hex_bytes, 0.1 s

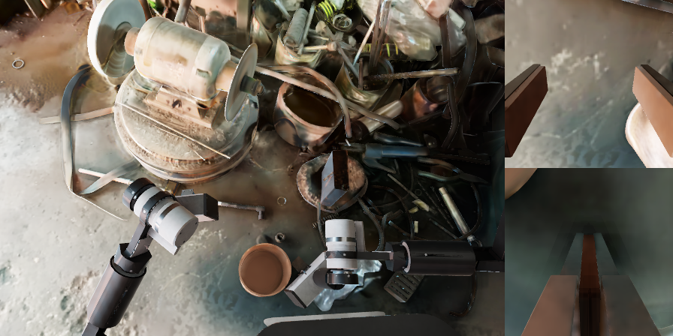R 177 934 68, -8 99 8, 74 0 67, 0. L -87 817 196, 24 97 10, 97 -25 4, 48. Camera 950, 5 93 38, 100 -5 0

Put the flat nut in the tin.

80B7FF7AF800800800FFF8008008008008008005F6
